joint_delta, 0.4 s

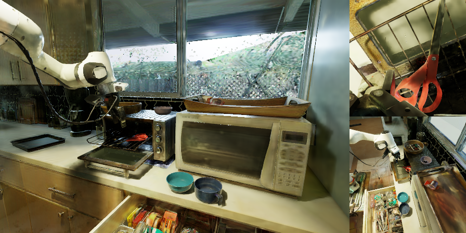R joints 8 0 -2 -112 -6 128 27, 627 51 236, 25 -5 -97, 32 95 4, 87. Camera 37 -594 433, 86 48 -18, 49 -87 0

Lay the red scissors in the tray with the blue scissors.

R500526500507498517513481
